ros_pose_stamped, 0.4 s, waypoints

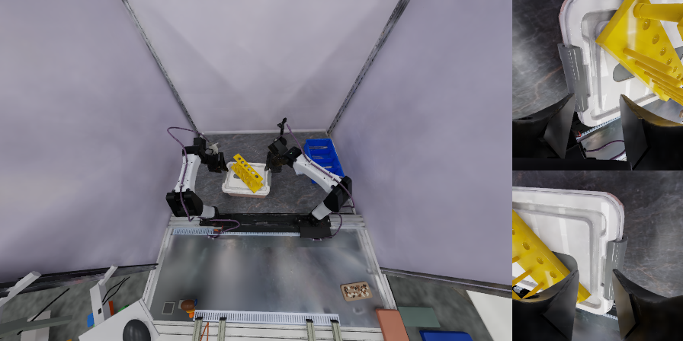R 263 -30 205, 38 33 -86, -4 -93 -37, 40. L 259 244 209, 27 -48 -84, -12 -88 46, 51. Camera -164 12 955, 49 4 -87, 1 -100 -4
right_pose: {position: {x: 0.2626, y: -0.0299, z: 0.2051}, orientation: {x: -0.964, y: 0.054, z: -0.185, w: 0.183}}
right_gripper: {position: 0.0400}
left_pose: {position: {x: 0.2594, y: 0.2439, z: 0.2086}, orientation: {x: 0.958, y: -0.027, z: 0.145, w: 0.245}}
left_gripper: {position: 0.0515}

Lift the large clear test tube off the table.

right_pose: {position: {x: 0.3057, y: -0.0038, z: 0.2382}, orientation: {x: -0.954, y: -0.034, z: -0.204, w: 0.215}}
left_pose: {position: {x: 0.2546, y: 0.2500, z: 0.2170}, orientation: {x: 0.965, y: -0.028, z: 0.127, w: 0.226}}
left_gripper: {position: 0.0497}
